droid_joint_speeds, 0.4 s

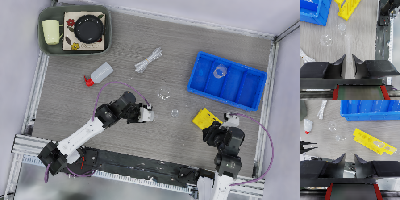R joints -7 57 67 -65 -18 7, 219 -271 232, 58 25 -78, -3 -95 -33, 31. L joints -39 86 65 -30 35 32, 236 9 163, 4 -77 -63, -100 -9 4, 20. Camera 147 -22 1526, 12 1 -99, 18 -98 1

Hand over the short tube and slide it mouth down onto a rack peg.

[0.47, 0.10, 0.11, 0.12, 0.14, 0.49, 0.64, 0.09, 0.05, 0.03, 0.13, 0.12, -0.04, 1.00]
